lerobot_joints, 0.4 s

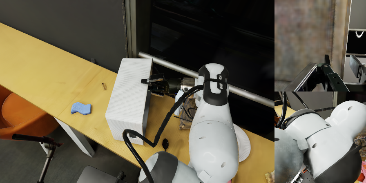R joints -20 59 22 -64 57 85 -31, 692 175 283, -22 97 -12, -3 12 99, 42. Camera 231 -3 918, 53 24 -81, 41 -91 -1
{"j1.pos": -20.3, "j2.pos": 59.2, "j3.pos": 21.7, "j4.pos": -63.7, "j5.pos": 57.0, "j6.pos": 84.7, "j7.pos": -31.1, "grip.pos": 47}

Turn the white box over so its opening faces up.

{"j1.pos": -20.3, "j2.pos": 59.9, "j3.pos": 21.7, "j4.pos": -62.7, "j5.pos": 56.6, "j6.pos": 84.0, "j7.pos": -31.0, "grip.pos": 0}
